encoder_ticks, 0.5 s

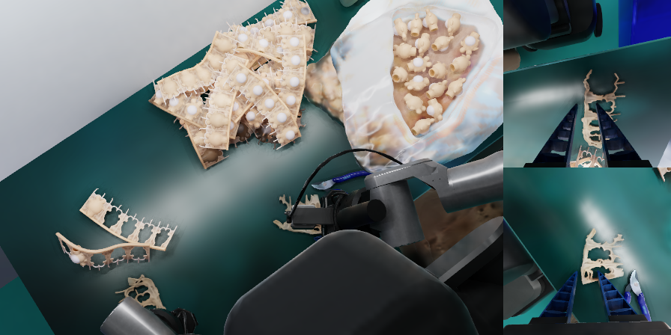R joints -12 -65 65 -116 -23 40 -75, 186 -195 14, 19 28 -94, 82 -57 0, 37. L joints -30 46 -70 -113 -147 -75 25, 203 164 17, 1 1 -100, 16 99 1, 33. Camera 139 7 1182, 19 -14 -97, -58 -81 0
1907,1310,2784,726,1786,2504,1192,37,1711,2575,1246,759,377,1194,2336,33

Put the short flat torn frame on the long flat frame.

1908,1309,2785,729,1786,2492,1188,0,1700,2581,1231,760,382,1209,2325,0
